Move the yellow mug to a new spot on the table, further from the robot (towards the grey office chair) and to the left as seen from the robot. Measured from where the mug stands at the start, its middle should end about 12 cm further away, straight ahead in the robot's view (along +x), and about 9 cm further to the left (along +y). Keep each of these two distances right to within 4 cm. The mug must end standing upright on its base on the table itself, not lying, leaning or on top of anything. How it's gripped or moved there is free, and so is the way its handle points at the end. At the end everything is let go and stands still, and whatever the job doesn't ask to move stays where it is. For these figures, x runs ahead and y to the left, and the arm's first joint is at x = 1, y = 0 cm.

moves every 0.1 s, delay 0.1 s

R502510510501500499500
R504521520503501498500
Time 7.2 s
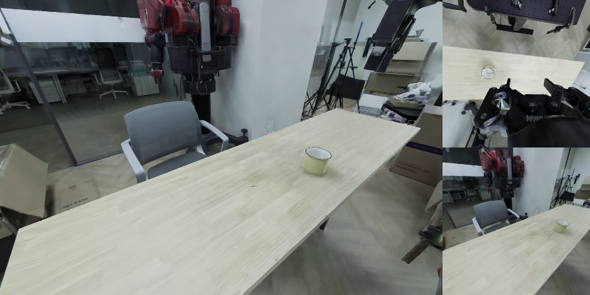C530 R576520353485599497427487433084e631426247

R508540536505501497492
R513556548507501495492
R516567555508500493486
R517572557508500492492
R516574556508500492486
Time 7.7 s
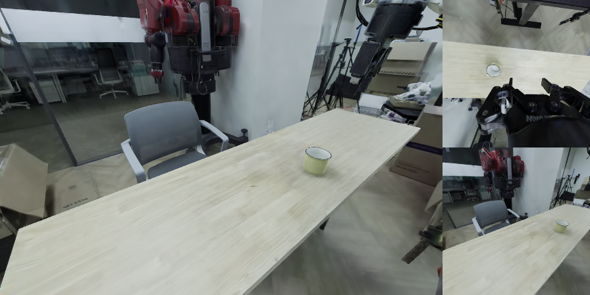C530 R579535365487599505424494435071e625425258

R516575556508500492492
R515575555508500493486
R513575555508500493492
R511577553508500494486
R510579552508500494492
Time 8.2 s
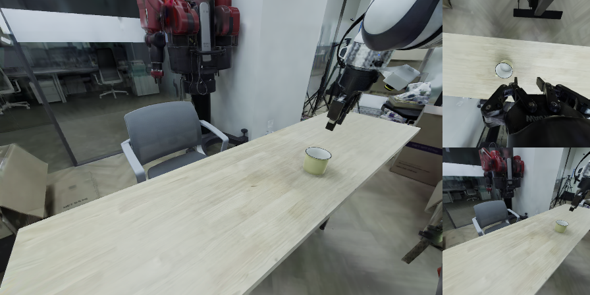C530 R584563382496599516423507436051e609429281

R507574546507500495494
R504568541506500495500
R501554533504500497500
R499541527503500499500
R498524521
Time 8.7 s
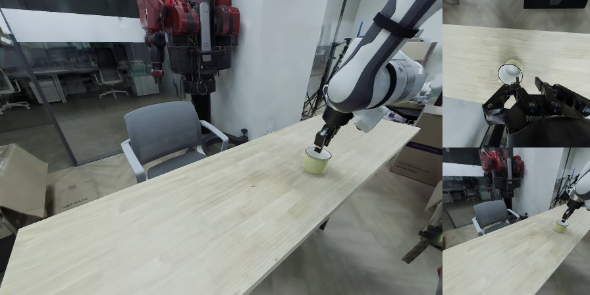C530 R587588393503597523423517438044e596442302

R499510516
R498502512
R498498510
R498498508
R498498507
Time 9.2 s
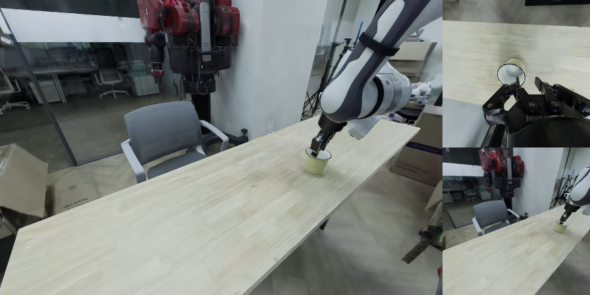C530 R587593396503597523423518438044e594447307

R499499506
R499500504
hold
hold
hold
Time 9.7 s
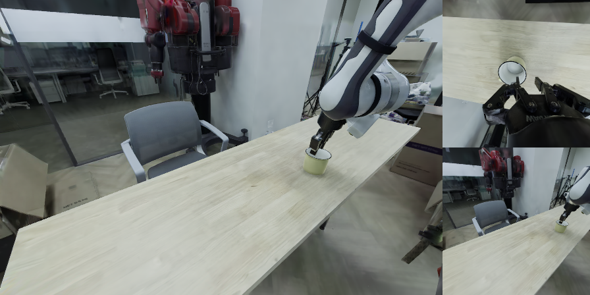C530 R587592398502597524423517438044e595447307

hold
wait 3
R502507503
R503515506
R503527509
R503537511
